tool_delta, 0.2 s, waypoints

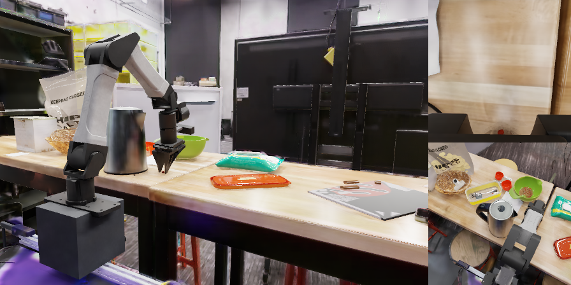R -172 238 985, 2 97 24, 89 9 -45, 24. Camera 252, 0 14 99, 100 -2 0

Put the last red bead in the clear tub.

R500499504500500500496
